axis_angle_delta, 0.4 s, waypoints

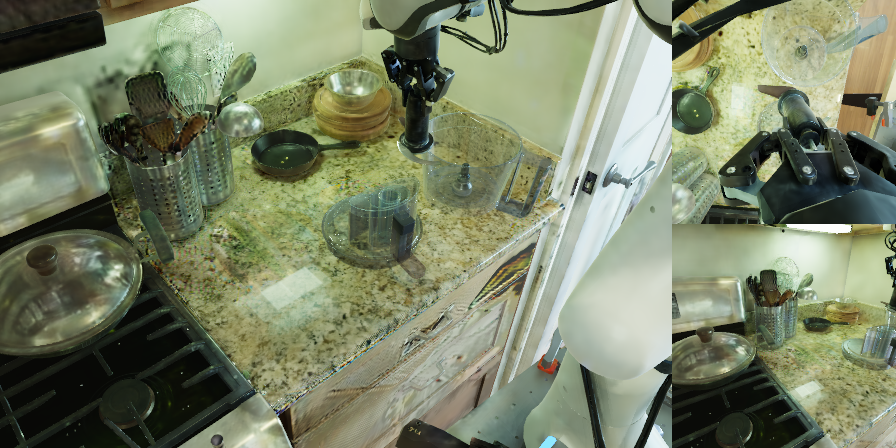R 508 -134 272, 4 -17 -99, -99 -14 -2, 41. Camera -137 531 797, 60 -45 -66, -60 -80 0

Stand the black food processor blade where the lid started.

position: -0.8 17.8 0.2; rotation: 0.66 0.13 -0.74 9.1; gripper: 0.2
